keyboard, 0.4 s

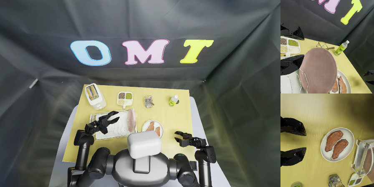R 313 1232 173, -46 83 32, -3 -37 93, 34. L -187 1117 327, 74 41 53, 10 71 -70, 41. Camera 1357, 0 90 43, 100 0 0

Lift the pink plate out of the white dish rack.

R> a62 f34 s6 i1 q26 l14 L> d49 r8 s9 i14 e24 j12 x1
